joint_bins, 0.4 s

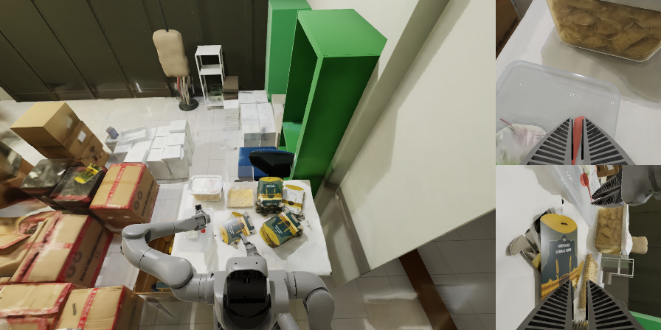R joints -102 -6 -27 -127 -108 -3 13, 341 37 98, 83 36 -43, 39 17 90, 18. L joints -39 69 133 -120 -123 -6 52, 499 310 42, 45 13 -88, 27 -96 -1, 12. Camera -113 -15 1388, 63 0 -78, -2 -100 -2

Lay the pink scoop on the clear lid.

128 128 128 128 128 128 128 42 130 126 130 130 129 125 125 0
